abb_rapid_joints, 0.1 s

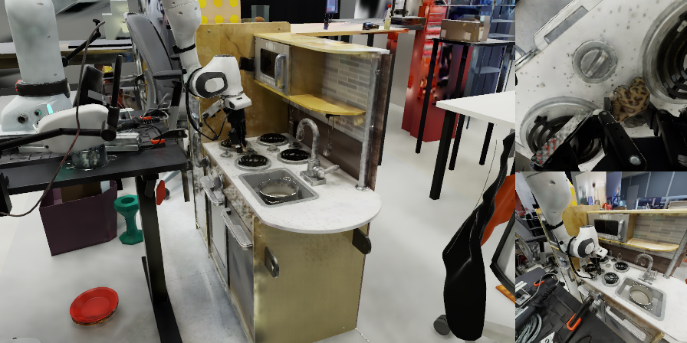R joints 11 57 -4 -109 0 175 43, 605 66 94, 14 -2 -99, 55 83 6, 38. Camera 185 -1300 626, 31 86 -40, 94 -34 0
MoveAbsJ [10.7,56.8,-4.2,-109.1,-0.4,174.6,43.0], vmax, fine, tool0;
g_MoveTo 38.4;

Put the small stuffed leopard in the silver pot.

MoveAbsJ [10.3,48.8,-4.2,-115.2,-1.0,172.4,42.0], vmax, fine, tool0;
g_MoveTo 0.4;
